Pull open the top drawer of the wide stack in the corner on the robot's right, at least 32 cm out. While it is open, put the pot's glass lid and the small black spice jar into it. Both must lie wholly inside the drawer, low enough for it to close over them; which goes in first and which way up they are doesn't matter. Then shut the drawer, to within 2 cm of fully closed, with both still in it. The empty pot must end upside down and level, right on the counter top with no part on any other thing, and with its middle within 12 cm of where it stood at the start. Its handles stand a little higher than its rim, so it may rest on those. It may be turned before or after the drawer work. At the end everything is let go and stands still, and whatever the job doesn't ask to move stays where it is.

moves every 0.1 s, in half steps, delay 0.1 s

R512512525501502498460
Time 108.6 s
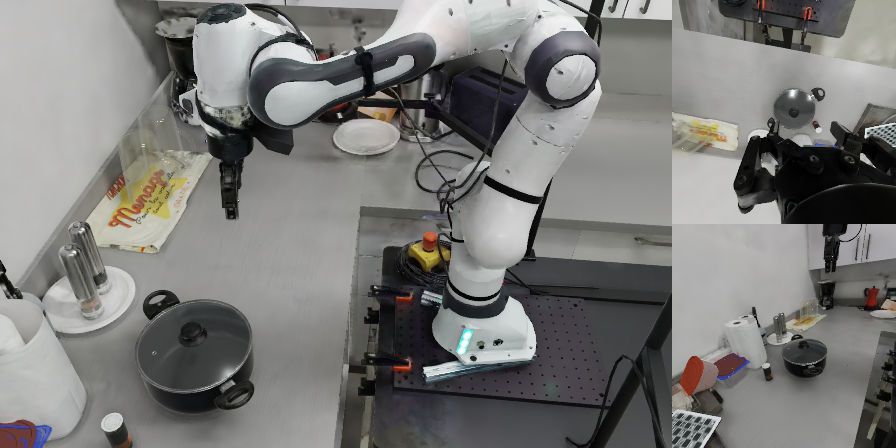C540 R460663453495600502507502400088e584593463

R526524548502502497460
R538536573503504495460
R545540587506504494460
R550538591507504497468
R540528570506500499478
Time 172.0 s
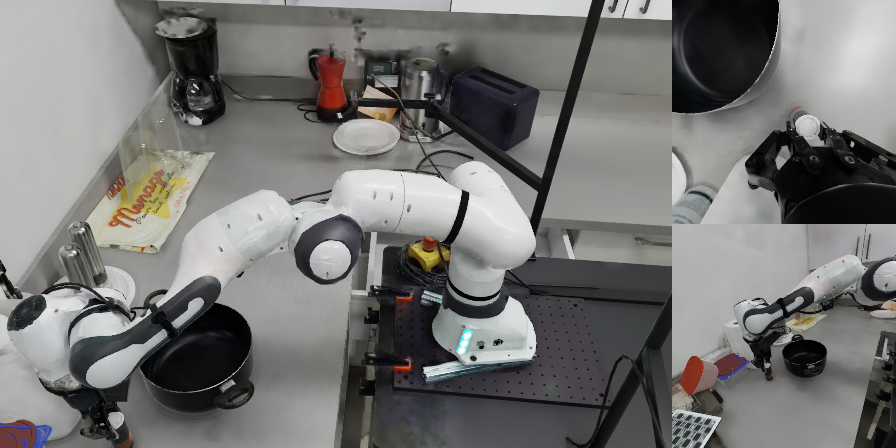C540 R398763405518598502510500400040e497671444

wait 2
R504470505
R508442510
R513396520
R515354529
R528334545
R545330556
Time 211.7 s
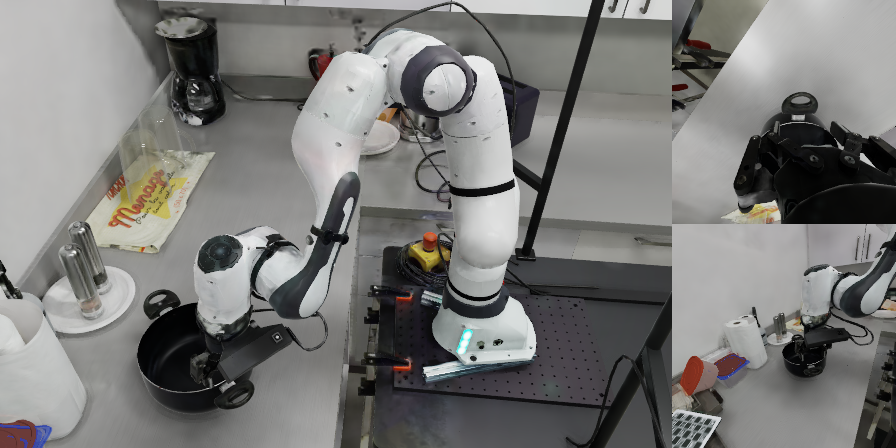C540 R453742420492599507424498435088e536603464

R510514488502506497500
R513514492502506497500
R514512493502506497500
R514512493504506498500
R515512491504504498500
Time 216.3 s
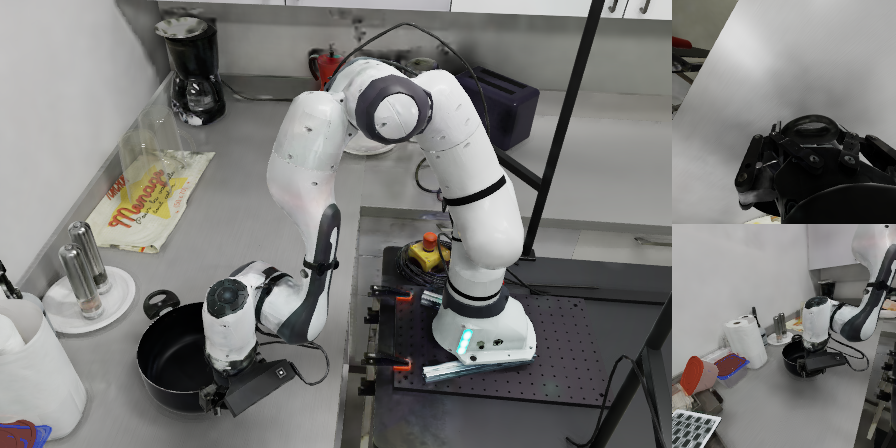C540 R454764420493599508423500436083e521614462

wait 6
R521478509498500496490
R537458517494500494490
R535424535501500498490
R529396555508500506490
R506374571521500516490
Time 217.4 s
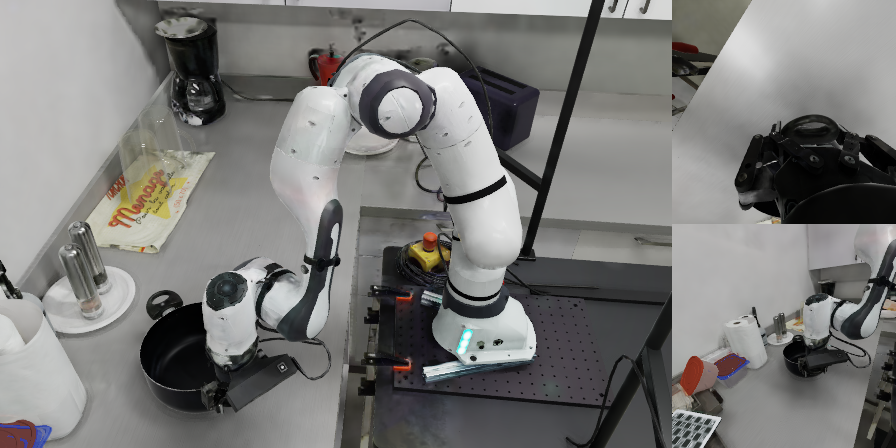C540 R456760421495600506423500436084e525611463

R488362580529500524490
R471362587534500528490
R462368590537500531490
R453378593537500531490
R447386595537502531490
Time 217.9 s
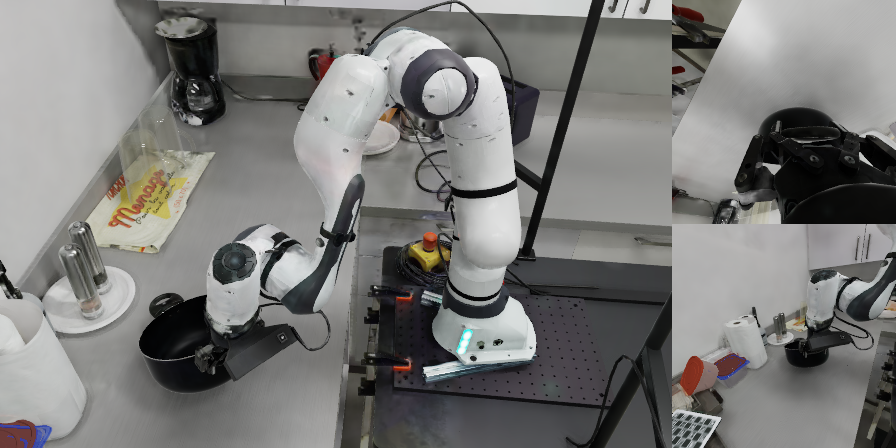C540 R450740434481596523424500435084e538602462

R442392596535502530490
R436392597535502530490
R435392591533502529490
R434392586532502528490
R446404567525502524490
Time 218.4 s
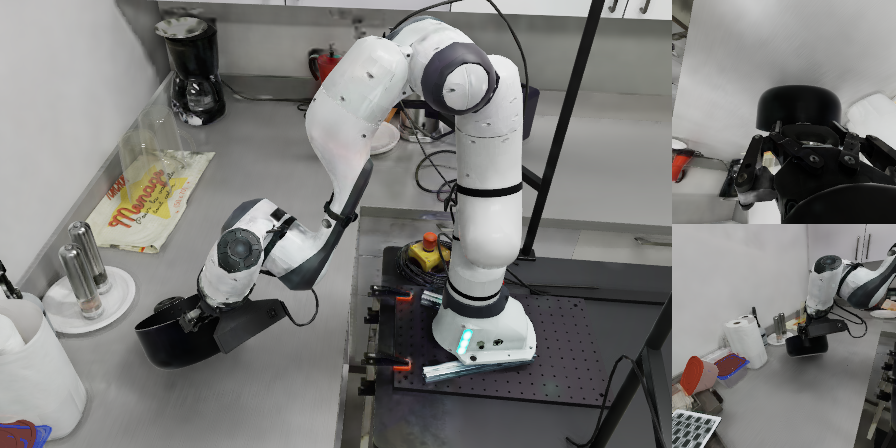C540 R439726450468586540423501436084e545599462

R456414552520500520490
R469432532513500516490
R477442521510500514490
R484450513509500511490
R485452512508500510490
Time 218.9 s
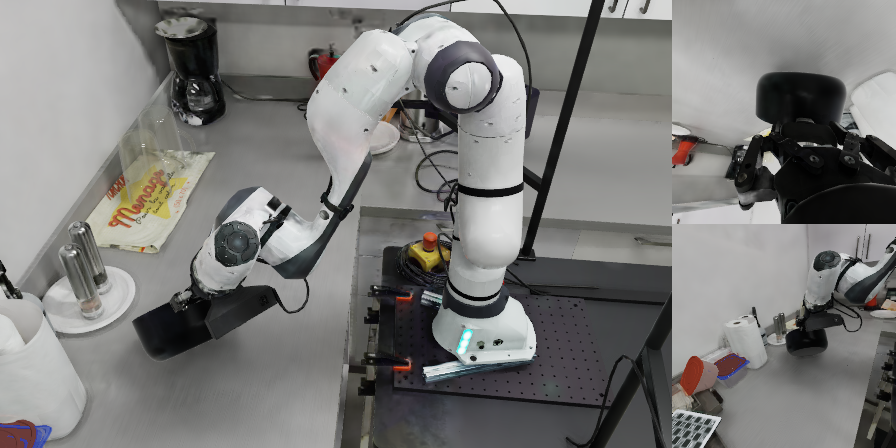C540 R436722455464582545423501437084e546598462

R485452512508498510490
R485452512508498510490
R487456508506498509490
R493468507506500506490
R498482503
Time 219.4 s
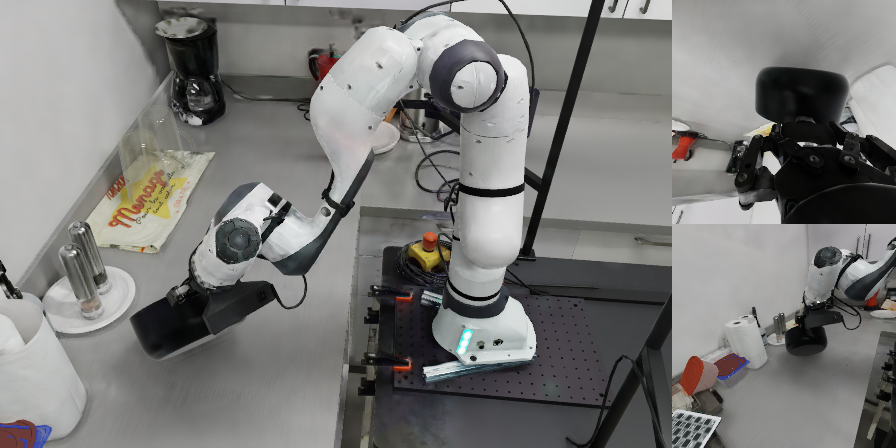C540 R434716456461579547423500436084e548598462

R502496501
R502504501
R502508501
R502508501
R503508499
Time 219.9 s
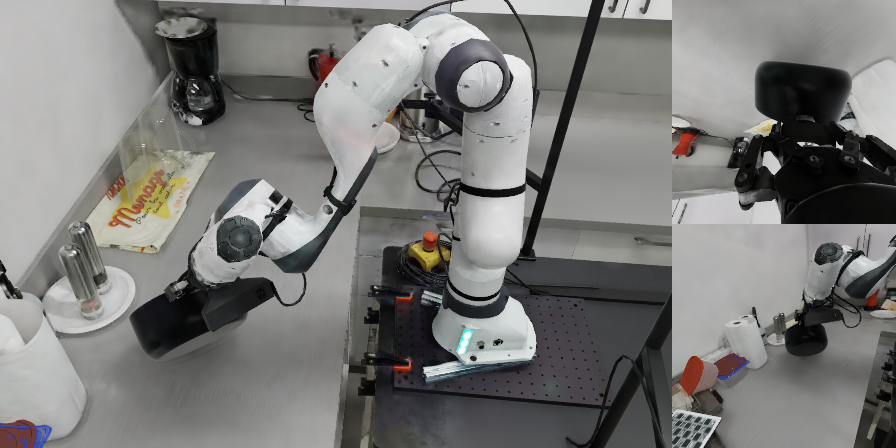C540 R434715456460578548423500436084e549597461

R503508499
R503508499
R503508499503490492490
R503508499509480487490
R503508499515464477490
R501508498522454471490
R501508498525446466490
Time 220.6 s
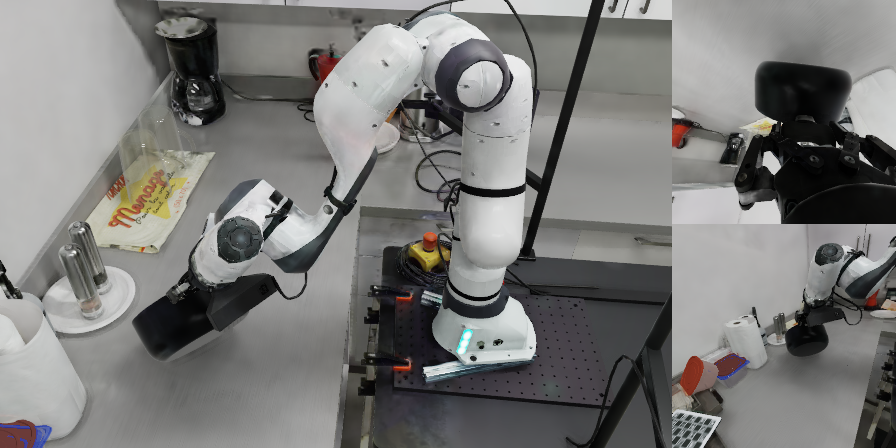C540 R434715456460578548432510427084e549597461

R501508498526444464490
R498506496525444466490
R494506494522448467490
R493506493521450468490
R491506492521450468490
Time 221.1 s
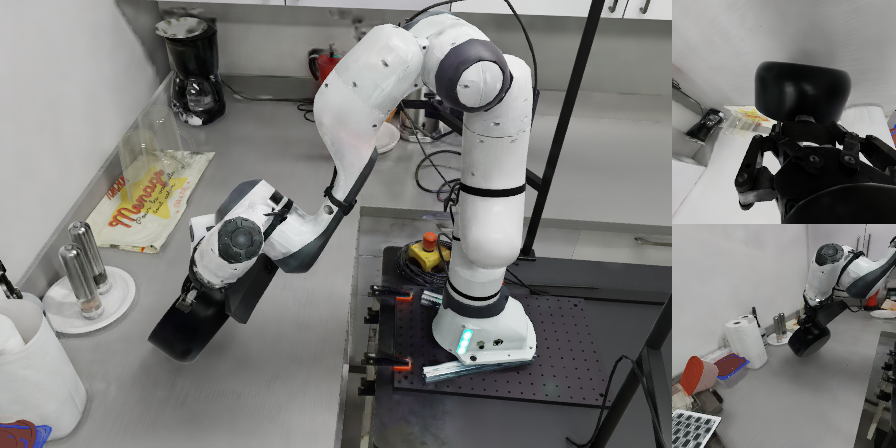C540 R434715457460578549462535414084e549597461

R489506488521450468490
R487506487521450468490
R484506485521450468490
R481506485521450468490
R479508484521450468490
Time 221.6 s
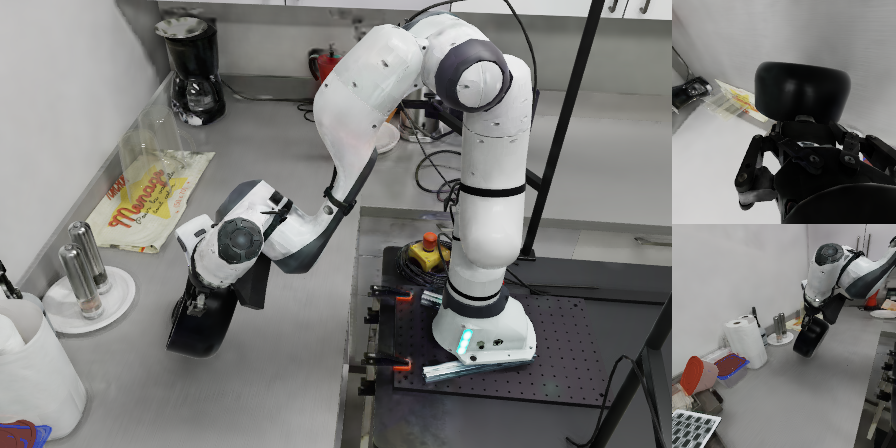C540 R434715456460578549495551414084e549597461

R479508484521450468490
R476508482521450468490
R474508481521450468490
R473508480522450467490
R471508478522452467490
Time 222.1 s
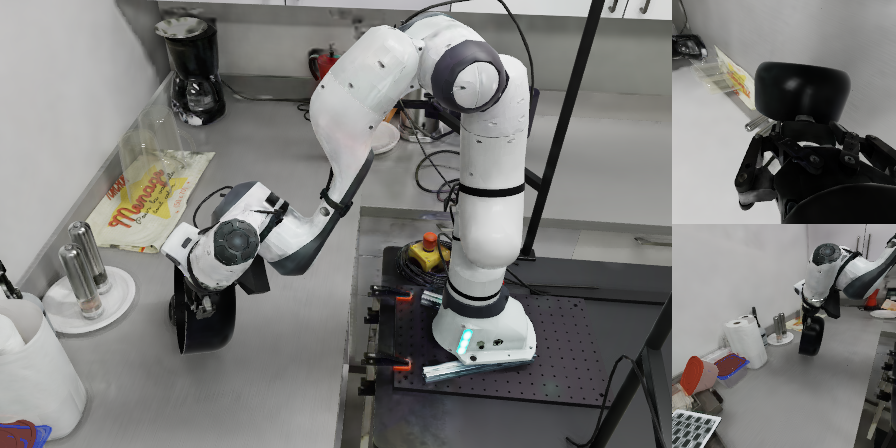C540 R431715454459578548529561426084e547598461

R469508477522452467490
R468508476522452467490
R468506479522452467490
R470506480522452467490
R473504482522454467490
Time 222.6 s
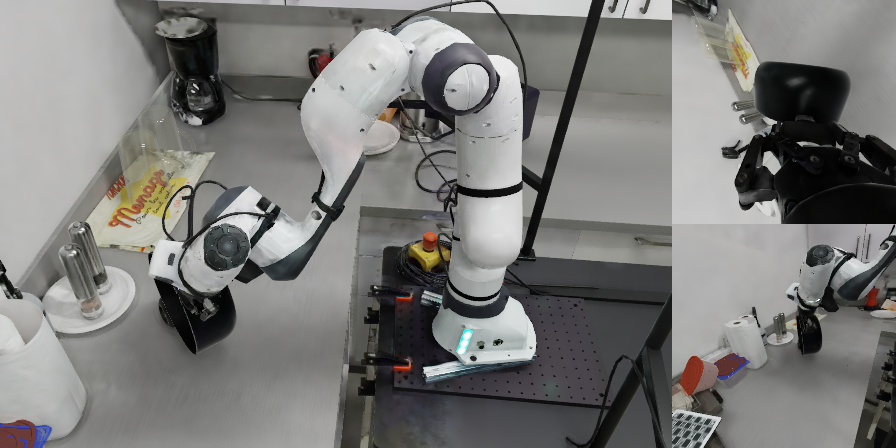C540 R428715451459578548559562449084e544599461

R475504483522454467490
R477502485522454467490
R478502486522454467490
R478500486521454468490
R478500486521454468490
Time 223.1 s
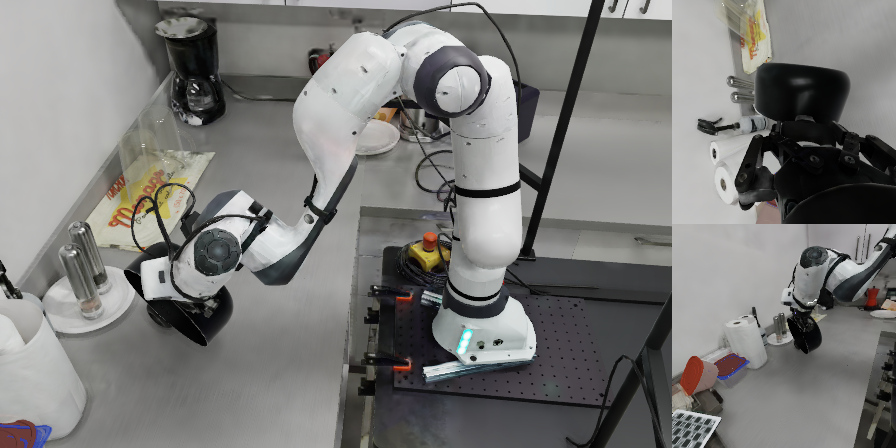C540 R425716449459578548581555479084e541601461

R480500487521454468490
R482502488522454467490
R483502489522454467490
R485504490519454467490
R485506490519454467490
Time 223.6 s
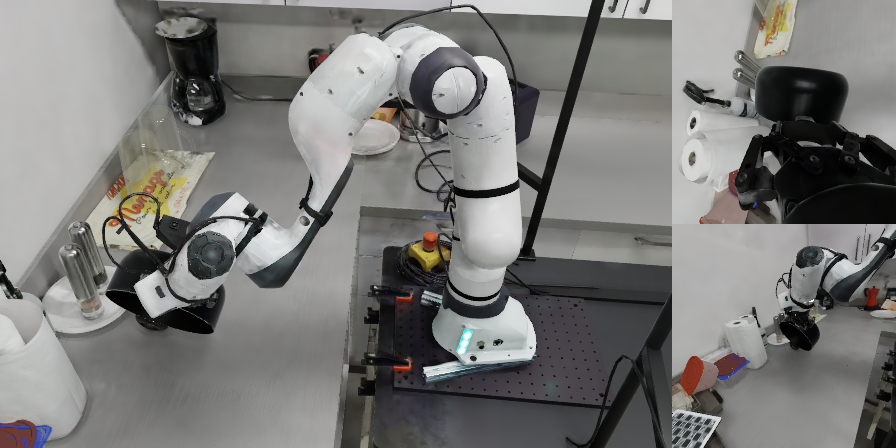C540 R423715447459577549591541512084e539601461

R487508491519454467490
R488510490519454467490
R488510490520454466490
R489512491521452464490
R491512492523448462490
